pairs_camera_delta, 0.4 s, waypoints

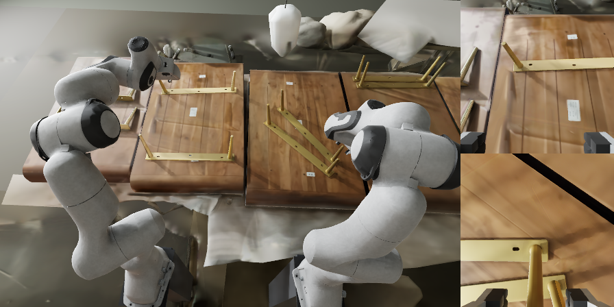R 492 -28 1171, -5 48 87, 54 75 -39, 43. L -314 -329 1206, 1 18 98, 100 1 -1, 73. Camera 1112, 0 -54 -84

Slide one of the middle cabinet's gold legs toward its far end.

R: position x=-2 y=+6 z=+10 rotation rx=+0.1 ry=+0.0 rz=+0.1 grip=+1 | L: grip=+1
